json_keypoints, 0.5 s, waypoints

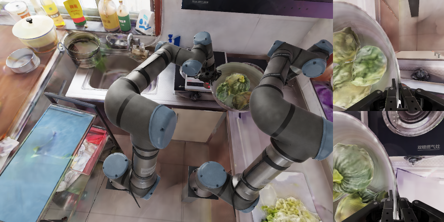R 500 -544 259, 0 34 -94, 0 -94 -34, 8. L 497 -226 257, 0 -34 -94, 1 94 -34, 6. Camera -188 -9 1055, 51 2 -86, 8 -100 2
{"right": {"points": [499.7, -584.4, 372.0, 499.9, -530.7, 263.8, 499.8, -557.0, 254.4]}, "left": {"points": [496.5, -184.9, 370.1, 497.0, -213.7, 252.9, 496.8, -238.6, 262.0]}}

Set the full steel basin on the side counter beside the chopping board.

{"right": {"points": [353.0, -723.8, 307.6, 352.8, -673.8, 198.0, 352.7, -692.7, 191.2]}, "left": {"points": [351.6, -323.8, 305.8, 352.1, -355.5, 189.6, 352.0, -374.3, 196.5]}}
